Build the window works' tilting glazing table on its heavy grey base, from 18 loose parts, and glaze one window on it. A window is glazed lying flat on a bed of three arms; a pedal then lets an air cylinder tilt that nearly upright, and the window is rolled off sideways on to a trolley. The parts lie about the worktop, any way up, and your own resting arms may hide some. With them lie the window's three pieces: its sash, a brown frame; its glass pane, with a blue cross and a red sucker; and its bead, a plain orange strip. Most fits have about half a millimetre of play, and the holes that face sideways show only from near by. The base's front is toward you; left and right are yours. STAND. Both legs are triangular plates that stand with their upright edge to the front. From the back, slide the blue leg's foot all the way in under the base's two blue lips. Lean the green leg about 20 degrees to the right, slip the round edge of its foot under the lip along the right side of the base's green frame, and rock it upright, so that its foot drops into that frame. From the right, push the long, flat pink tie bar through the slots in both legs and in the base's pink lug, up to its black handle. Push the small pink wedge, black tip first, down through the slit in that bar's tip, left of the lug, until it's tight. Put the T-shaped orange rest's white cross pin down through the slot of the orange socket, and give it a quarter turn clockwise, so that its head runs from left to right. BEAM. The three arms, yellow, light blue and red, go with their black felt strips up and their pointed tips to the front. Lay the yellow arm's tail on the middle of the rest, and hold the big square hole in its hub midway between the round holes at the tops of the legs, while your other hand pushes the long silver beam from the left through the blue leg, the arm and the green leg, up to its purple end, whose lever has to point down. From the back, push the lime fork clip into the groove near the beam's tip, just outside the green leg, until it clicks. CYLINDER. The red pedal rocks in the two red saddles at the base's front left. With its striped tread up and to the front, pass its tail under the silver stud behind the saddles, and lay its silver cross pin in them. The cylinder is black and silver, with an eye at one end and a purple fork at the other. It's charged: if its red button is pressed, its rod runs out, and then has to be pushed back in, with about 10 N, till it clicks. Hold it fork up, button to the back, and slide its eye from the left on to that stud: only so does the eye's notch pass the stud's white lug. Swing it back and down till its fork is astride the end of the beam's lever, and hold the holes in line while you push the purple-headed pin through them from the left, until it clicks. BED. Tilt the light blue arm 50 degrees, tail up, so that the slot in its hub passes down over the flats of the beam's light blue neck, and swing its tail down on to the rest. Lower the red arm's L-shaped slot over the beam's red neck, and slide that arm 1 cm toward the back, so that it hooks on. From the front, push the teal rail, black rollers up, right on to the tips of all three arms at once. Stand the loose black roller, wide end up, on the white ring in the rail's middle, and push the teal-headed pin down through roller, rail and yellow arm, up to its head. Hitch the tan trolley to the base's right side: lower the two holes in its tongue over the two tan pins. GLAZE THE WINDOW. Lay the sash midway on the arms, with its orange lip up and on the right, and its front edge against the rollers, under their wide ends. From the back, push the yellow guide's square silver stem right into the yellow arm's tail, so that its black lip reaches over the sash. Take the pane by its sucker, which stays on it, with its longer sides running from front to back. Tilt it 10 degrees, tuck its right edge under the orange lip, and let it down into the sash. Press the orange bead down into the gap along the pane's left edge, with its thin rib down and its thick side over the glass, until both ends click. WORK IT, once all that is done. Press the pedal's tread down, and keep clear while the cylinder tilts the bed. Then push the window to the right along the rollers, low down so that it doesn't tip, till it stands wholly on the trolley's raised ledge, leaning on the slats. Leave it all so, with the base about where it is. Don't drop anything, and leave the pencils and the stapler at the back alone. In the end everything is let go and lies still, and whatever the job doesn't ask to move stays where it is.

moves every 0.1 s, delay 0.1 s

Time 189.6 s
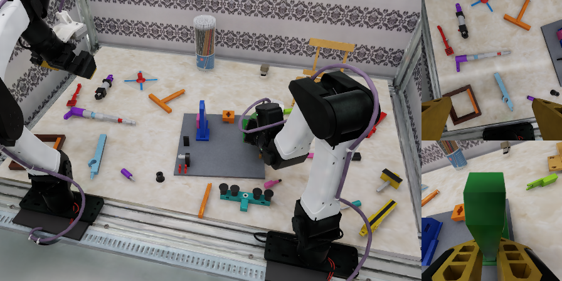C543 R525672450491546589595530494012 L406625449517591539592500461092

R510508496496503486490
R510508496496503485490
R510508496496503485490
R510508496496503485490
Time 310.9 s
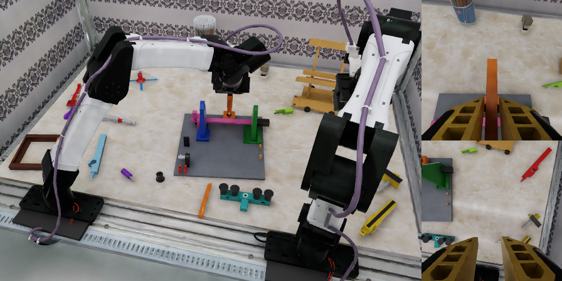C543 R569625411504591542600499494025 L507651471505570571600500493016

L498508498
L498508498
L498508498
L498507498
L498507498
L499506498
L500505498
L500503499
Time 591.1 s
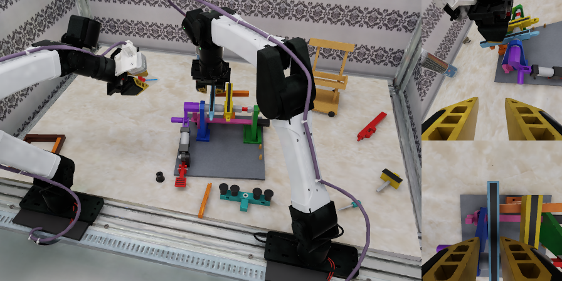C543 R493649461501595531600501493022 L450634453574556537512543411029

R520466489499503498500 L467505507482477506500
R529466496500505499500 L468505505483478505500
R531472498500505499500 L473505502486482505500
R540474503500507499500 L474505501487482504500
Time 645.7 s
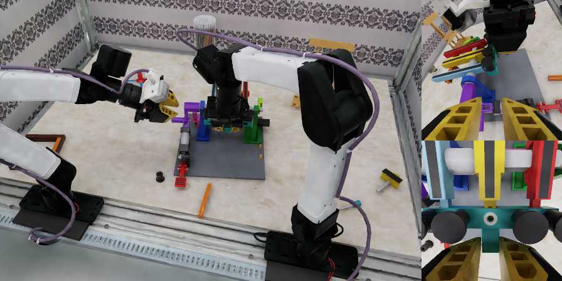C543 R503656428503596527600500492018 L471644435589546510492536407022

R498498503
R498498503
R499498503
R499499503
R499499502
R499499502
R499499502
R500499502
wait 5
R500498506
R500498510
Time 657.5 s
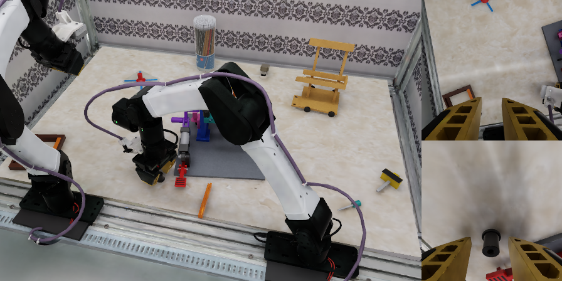C543 R458684411501600499556501583042 L406625449517591538592499461022

hold
hold
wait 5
R500498500500500500460
R500498500500500500460
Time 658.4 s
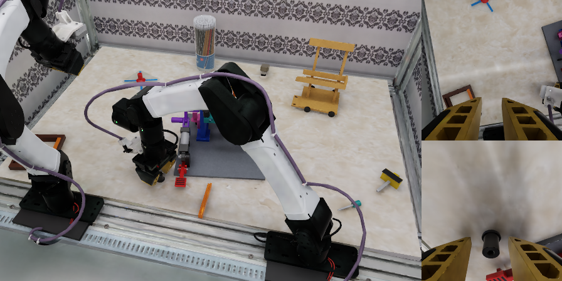C543 R458684411501600499556501583018 L406625449517591538592499461022

R500498500500500500482
R500498500500500500484
R500498500500500500484
R500498500500500500484
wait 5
R500488500 L500500500500500500533
R500478500 L500501500500500500533
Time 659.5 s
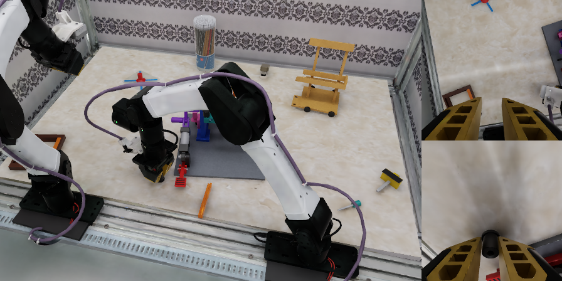C543 R458684411501600498556501583017 L406625449517591538592499461037

R500471500 L500500500500500500517
R499467500
R499471503502501503490
R498474507503502506490
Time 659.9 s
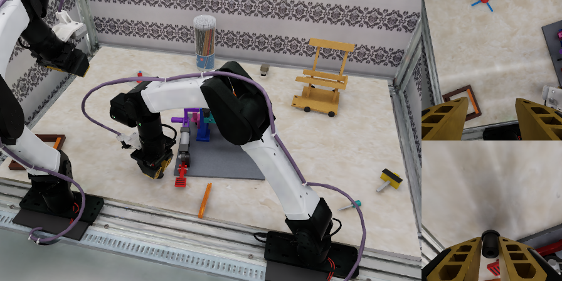C543 R458679412502600498556501583017 L406625449517591538592499461054

R492473516506503512490
R487472526509504518490
R481470533513505523490
R477469537515505527490
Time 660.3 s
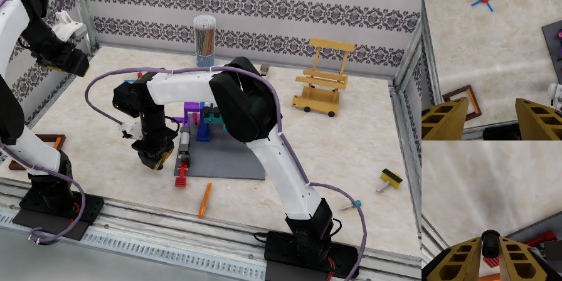C543 R458674416495600502559501581017 L406625449517591538592499461054

R474465539517504529490
R472461542518504530490
R474456543519504531490
R476452544520504531490
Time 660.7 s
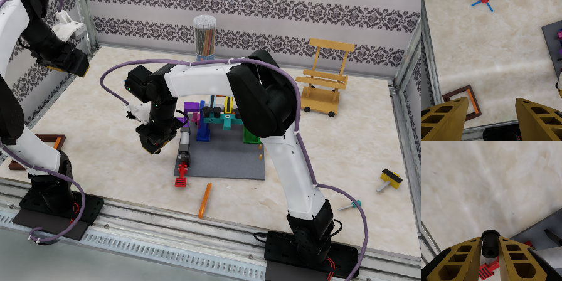C543 R455667427472595517564505577017 L406625449517591538592499461054

R481448542521504531490 L508499504500500497500
R483443542523504531490 L516497509501501493500
R483452532519502525490 L514497509501500493500
R484450530519501524490 L526494515502500487500
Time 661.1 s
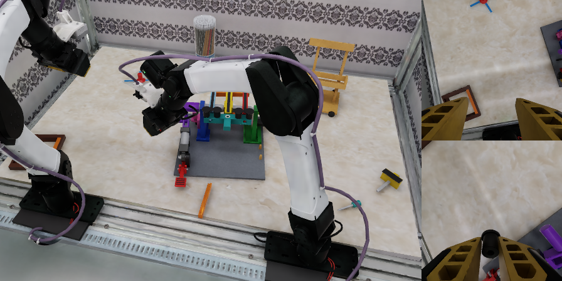C543 R455658436456584532567507574017 L407625449519590539592498460054

R487449529519501525490 L536492519501500481500
R491453525518501522490 L537492520501501480500
R494446526520502523490 L541490520500501477500
R494440526522501524490 L545487519499501475500
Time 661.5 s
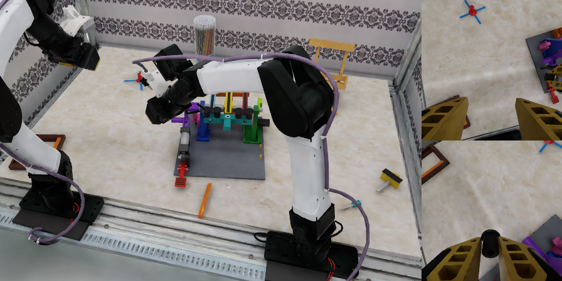C543 R455652442446573542568508573017 L415623453531586540590486459054

R494444522520501522490 L542487517499502477500
R498441522522501523490 L545486516497503477500
R500438521523501523490 L547485514496503476500
R501442517521500521490 L544486512495504478500
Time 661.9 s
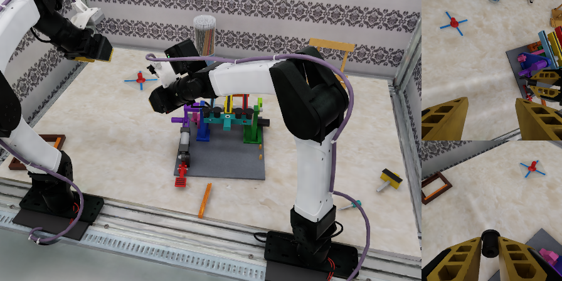C543 R458645446439560551569509572017 L427619457548579538585469457054

R504436517523501522490 L545485510494504477500
R506433515525501523490 L548483508493505476500
R506439511523500521490 L543485506493506478500
R509434509526500521490 L545484504492507478500
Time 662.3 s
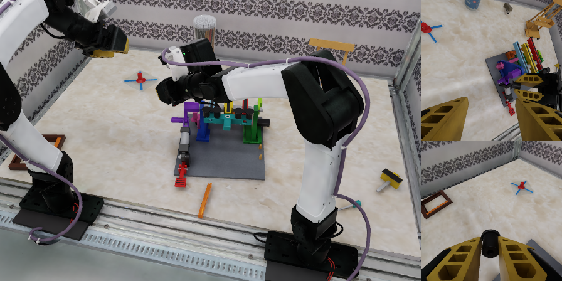C543 R462637450434545560570508571017 L439616458563571532576452456054

R513430507528501522490 L547482502490508477500
R511436504525500520490 L541484501492507480500
R515432502527501520490 L541483498490508480500
R519429498529501521490 L543481496488509479500
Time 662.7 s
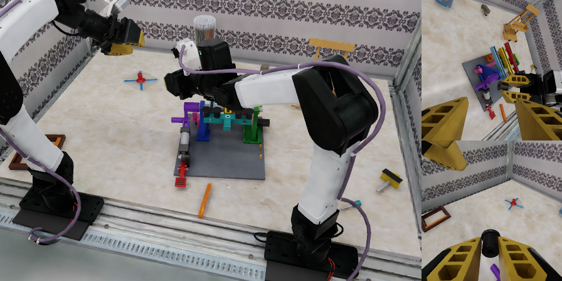C543 R467628452431528567571507570017 L449612457576561523564438455054

R516437496526500518490 L537485497490509483500
R520435493527500518490 L538484494488510482500
R524433488529500519490 L539482491487512482500
R520443488525500516490 L533484492489510485500
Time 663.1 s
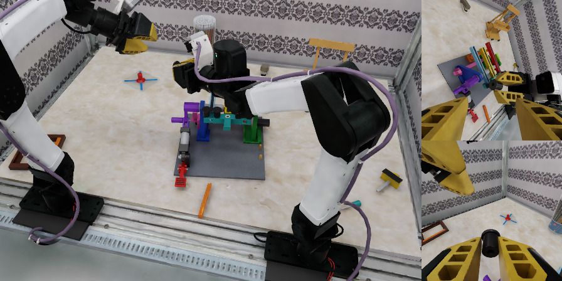C543 R474621451431510572572504569017 L459608455585551511551425457054

R521444486525501515490 L534484490488512485500
R521445483525501514490 L534484488486512485500
R519453484522500512490 L529486490488511487500
R519454484521500511490 L527488489488511488500
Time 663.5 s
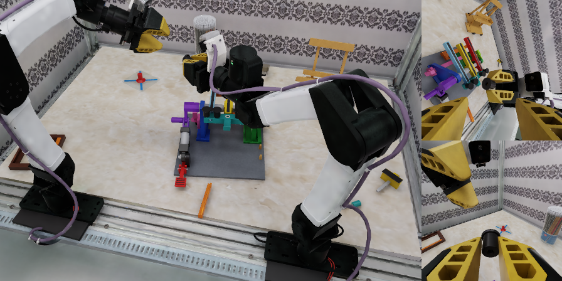C543 R480615449433496574574502567017 L468604452591542498538416461054

R517455484521500511490 L525488489488511489500
R514461484519500509490 L522490490490510490500
R513461483518500509490 L520491491491510491500
R513461483518500509490 L518493492491509492500
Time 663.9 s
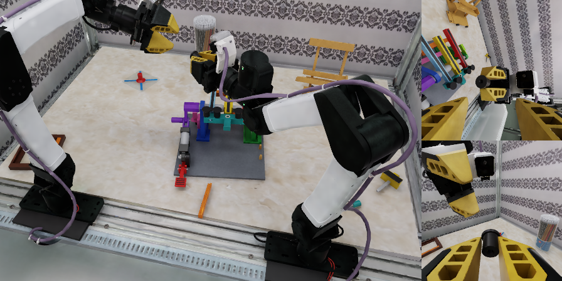C543 R483612447434489574574500567017 L472602449593536490530411465054

R512464484517500508490 L516495493492509494500
R512465485516500507490 L515495493492508494500
R511467486516500507490 L513495494493508494500
R511468486515500507490 L512496494493507495500
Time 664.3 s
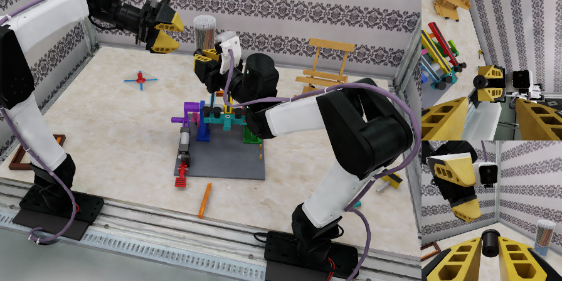C543 R486609445435483574575499566017 L476600447594531483524408468054

R510469485515500506490 L512497494493507495500
R510469485515500506490 L512498495493507495500
R509469486514500506490 L511497495493507495500
R507471488513500506490 L511499495493507496500
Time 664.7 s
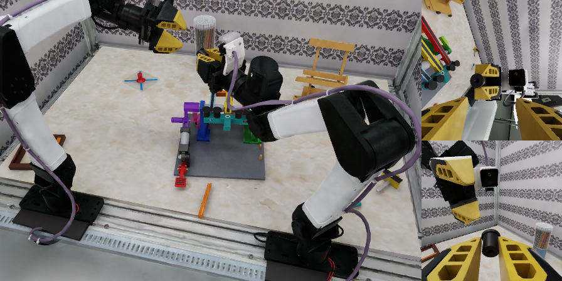C543 R487608444435479573575498566017 L478599445594528479521407470054

R506473488512499505490 L509500497494506497500
R506474489511499505490 L508501498495505497500
R505475489511499504490 L506500499496505498500
R505475489511500504490 L506500499496504498500
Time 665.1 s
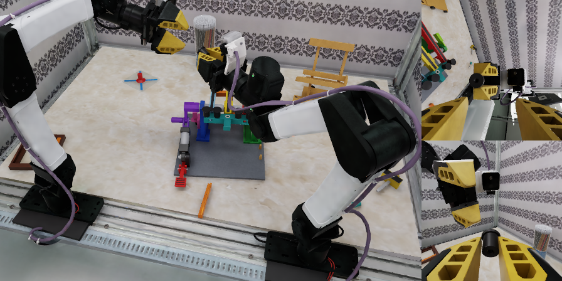C543 R488607444435478573575497566017 L479599445594526477520406472054

R504477490510500504490 L505501499496504498500
R503481493508500504490 L505503498496504498500
R502487496506500502490 L504503499496504499500
R501493498504500501490 L503502499498502499500
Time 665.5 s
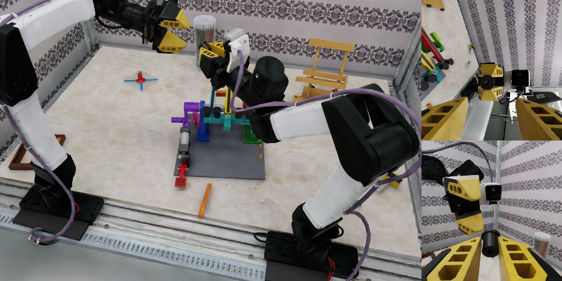C543 R489602442436470571575496566017 L480599444593525474518405473054

R500497499
L500498498
R500502501
R500504501
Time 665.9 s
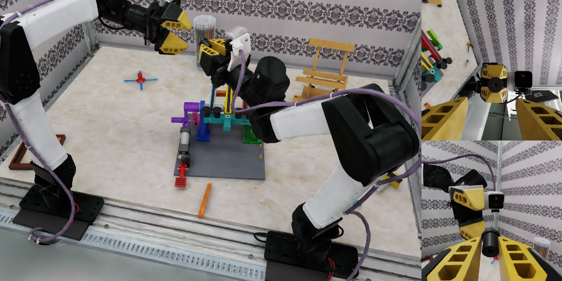C543 R489600441436467570575494566017 L480599444593524472517405474054

R500504501
R500503501
R499502501
R499502501
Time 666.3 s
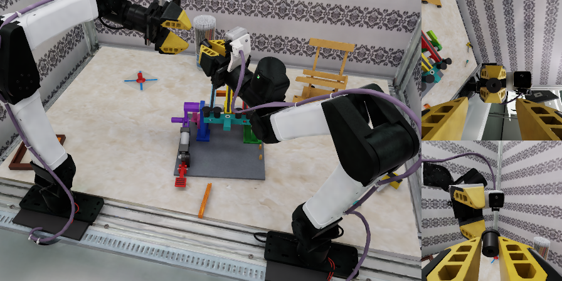C543 R489601441436468570575494566017 L480599445593524472517405474054

R500502501
R499502501
R499502501
hold
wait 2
